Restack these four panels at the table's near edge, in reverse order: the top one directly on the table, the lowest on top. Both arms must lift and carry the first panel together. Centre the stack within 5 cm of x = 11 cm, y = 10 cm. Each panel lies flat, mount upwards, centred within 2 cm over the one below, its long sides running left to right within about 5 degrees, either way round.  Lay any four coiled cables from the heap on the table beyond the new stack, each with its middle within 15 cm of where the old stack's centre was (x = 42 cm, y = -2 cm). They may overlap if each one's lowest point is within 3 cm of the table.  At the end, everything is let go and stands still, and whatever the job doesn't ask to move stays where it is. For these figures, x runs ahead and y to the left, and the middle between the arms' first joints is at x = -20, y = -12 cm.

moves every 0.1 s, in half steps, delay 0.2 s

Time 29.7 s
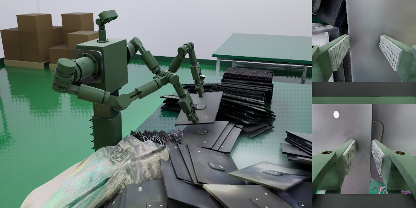C521 R558696691542584534478546414029e455643635 L576681771527596500467510406054e515656795

R500496507 L499500495
R499494509 L500500496
R499494509 L500500496
R500496507 L499500495
R500496507 L499500495
R487494511502500501500 L489502498498502503500
R476492513501500503500 L477504503497502505500
R473490514500498504500 L475506503497502505500
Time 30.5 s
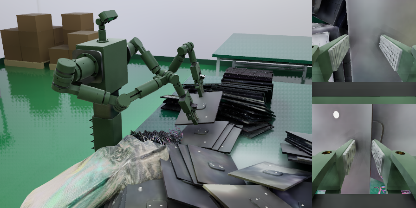C521 R557695691541585534477545414029e455643634 L576681771527596500467509406054e515657794

R473490514500500504500 L476506502497502505500
R475490515500500504500 L477506503497502505500
R475492515500500504500 L476506502497502505500
R484492511 L484502500
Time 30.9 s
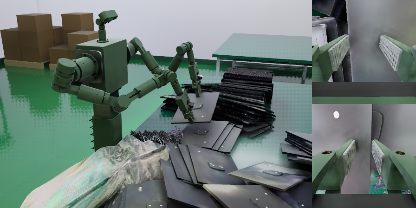C521 R551694692538587532476543413029e454644634 L570682773523597498466506406054e514658794

R484492511501500503500 L484502500498502503500
R476492513500500504500 L478504501497502505500
R473490514500498504500 L476506502497502505500
R475490515500498504500 L475506503497500505500
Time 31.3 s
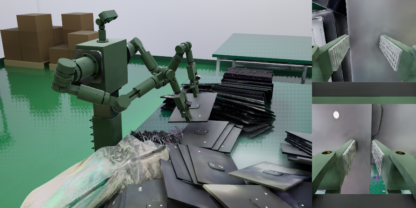C521 R547693693535588531474541413029e454644635 L566683774520598497466504406054e512659794

R475492515500500504500 L475506503497500505500
R473492514500500504500 L476506502497502505500
R473490514500500504500 L476506502497502505500
R474490517500500504500 L475506503497502505500
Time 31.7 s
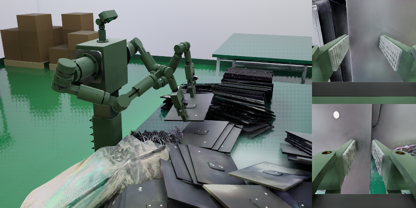C521 R541692695532590529473538412029e454644636 L561684776516599495466501406054e511661794

R474490517500500504500 L473504502496502507500
R473490514500500504500 L473504502496502507500
R473490514500498504500 L475506503495502504500
R475492515501498505500 L476506502495502504500
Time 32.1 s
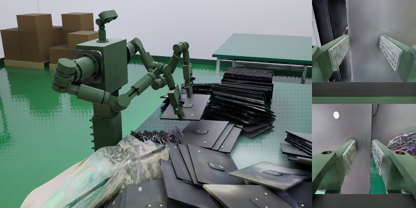C521 R535691696528592527471535411029e454644637 L555685777511599493466497406054e509662794

R477498514500500504500 L478510501
R478504513 L479516499498502503500
R478508513501500503500e498506496 L478520501497502505500
R478508513501500505500e500502496 L478520501e489516514
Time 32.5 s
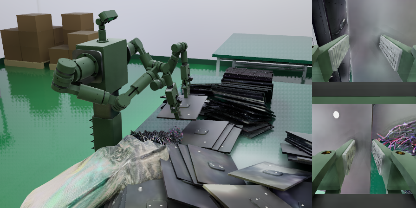C521 R530691697525593526470533411030e453644638 L551687778509599491466495406054e507665794

R480506514 L478518501498502503500e488516516
R486504512 L487512499
R486504512501500503500 L487512499498500503500
R481506512 L481516500498500503500
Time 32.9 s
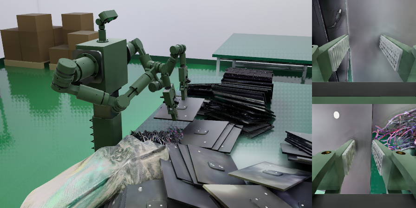C521 R526693698523594526469532410030e453646638 L547691779506599490466493406054e504668796

R478506513500500504500 L478518501498502503500
R478508513 L479520499497502505500
R478508513501500503500 L479520499497502505500
R487504511 L487512499
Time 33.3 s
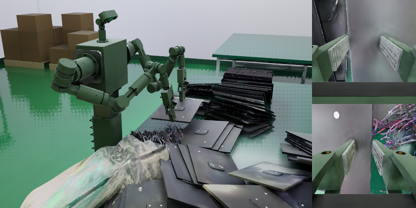C521 R522695699520595524468529410030e452647639 L543695780503599489467491406054e501670797

R487506511 L487512499
R481512512501500503500e497506493 L481516500e484516518
R480514514e497506493 L481520500499502502500e483516520
R483512513 L481520500
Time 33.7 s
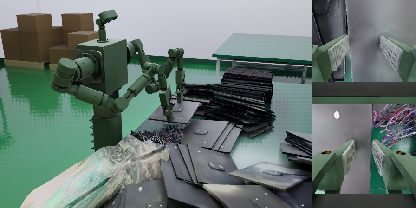C521 R518698700518596523467528410030e450649639 L539698781502599488466490406054e498673798

R489506510 L487512499
R488506509 L487512499497502501500
R481512512 L484516500
R480514514501500503500 L481520500498502503500
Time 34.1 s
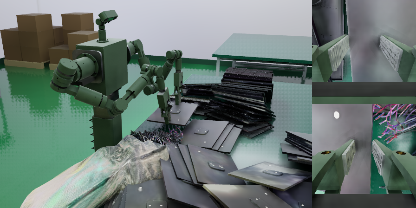C521 R515700701518596523467528410030e449651638 L536701782501599488467489406054e494676801

R481514512e496506495 L481520500
R487506511 L487512499
R488508509 L487512499
R484514511 L484518500e482514522
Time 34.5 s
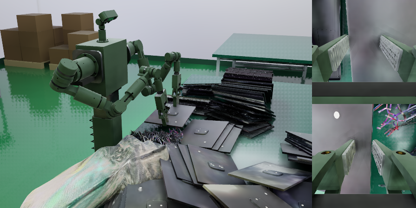C521 R512703702516596522467527410030e448654638 L532705783499599487467488407054e490679803

R483516513 L481520500e478514524
R483516513 L482520503
R481516512e496506491 L481520500
R481516512502500501500e497504489 L481520500497500501500
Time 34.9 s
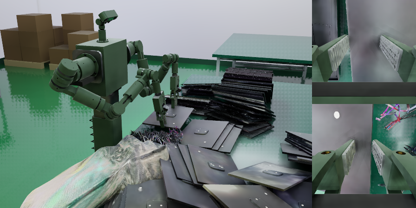C521 R508707703516596522467527409030e446656637 L529709784500599487467488407054e486681806

R483516513 L481520500
R486512512 L486516501
R488514512 L487518502
R486518512 L486522501
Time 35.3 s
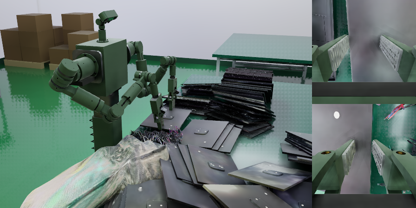C521 R505711704516596522467526409030e444659636 L525713785499599487467487406054e480684809

R486520512 L483522501
R486520512e495506492 L483522501
R486520512e496506491 L486524501
R487516511 L486520501
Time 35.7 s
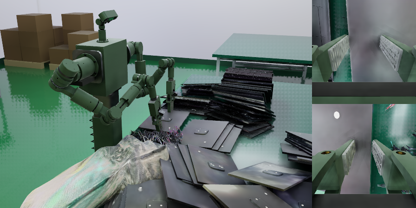C521 R502716705516596522467526409030e442661635 L522717786500599487467487406054e475686812

R491512511 L491514499
R495510509 L495512497
R496504500 L501508503
R494498491 L504502509
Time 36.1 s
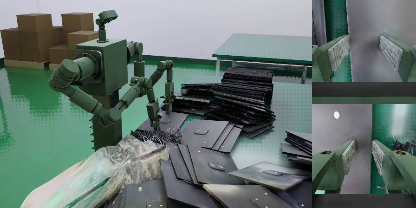C521 R500719706516596522467526409030e440663634 L521721787500599487467487406054e471687814

R495486492 L504488509
R498476496 L503476507
R506446501 L507446497
R514420504 L510420487
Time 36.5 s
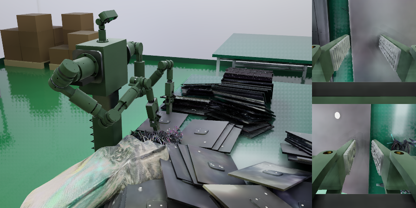C521 R499716705516596524467528410028e441662633 L521719788499599486466486407052e475686812

R496422472488506500507 L529422459502502492511
R472434439475512499507 L544434435506504487511
R467440431473512498514 L544438431507506485520
R467440431473512498510 L544438431506506483515
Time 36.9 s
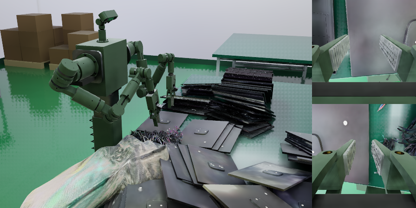C521 R497701698517598513462519409032e446656635 L526703780503599488465490407059e487680803

R466440433473514498515 L544438431506504483521
R467440435476512497510 L543438433505504484515
R482466464487506499507 L526464462503504490511
R497492493 L508490491502500497505
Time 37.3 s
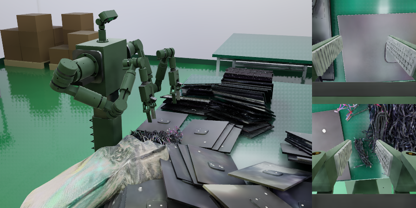C521 R490688683518598491453501412047e449651638 L535690766515599493461499408080e496673793

hold
hold
hold
hold
